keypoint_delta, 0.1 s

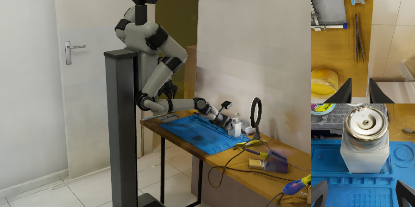R 387 763 1734, 62 65 44, 58 0 -82, 73. L 104 745 2126, 21 96 15, -60 0 80, 18. Base. Camera 837, 0 34 94, 100 0 0

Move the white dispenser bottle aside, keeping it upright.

R500500500497500503502500496 L499500500497501502502501495 B500500500
